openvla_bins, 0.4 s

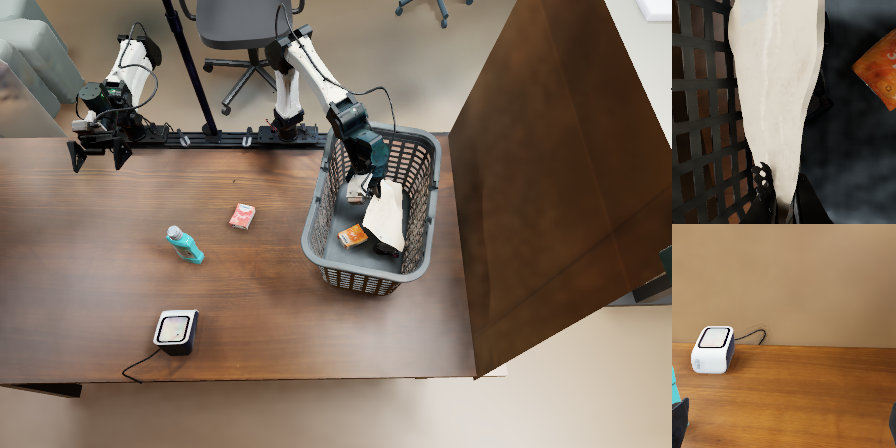R -649 -158 1170, 9 88 -46, -100 9 -4, 104. L 111 -79 1174, 36 70 62, -88 2 48, 10. Camera 1192, 1 -45 -89

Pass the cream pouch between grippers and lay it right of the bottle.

128 128 128 128 128 128 254 128 128 126 128 129 127 0
